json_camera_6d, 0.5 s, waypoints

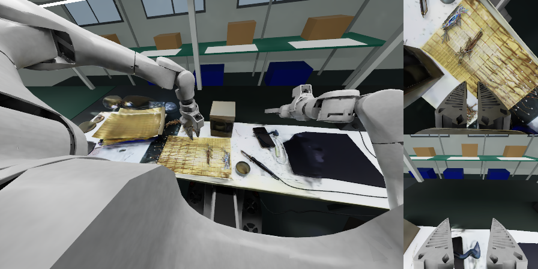R 437 -132 646, 16 -15 97, 99 5 -16, 119. L -42 12 672, 9 65 76, -81 49 -33, 32. Base. Head 11 49. Camera 569, -9 -65 -75
{"right": {"position": [0.437, -0.132, 0.646], "rotation": [0.022, -0.987, -0.158, 0.986, 0.047, -0.158], "gripper": 0.119}, "left": {"position": [-0.042, 0.012, 0.672], "rotation": [0.580, 0.583, -0.569, -0.810, 0.487, -0.327], "gripper": 0.032}, "base": [0.000, 0.000, 0.000], "head": [0.189, 0.863]}

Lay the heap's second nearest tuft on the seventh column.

{"right": {"position": [0.437, -0.132, 0.646], "rotation": [0.022, -0.987, -0.158, 0.986, 0.047, -0.158], "gripper": 0.120}, "left": {"position": [-0.101, -0.045, 0.727], "rotation": [0.940, 0.194, -0.279, -0.328, 0.738, -0.590], "gripper": 0.033}, "base": [0.000, 0.000, 0.000], "head": [0.189, 0.860]}
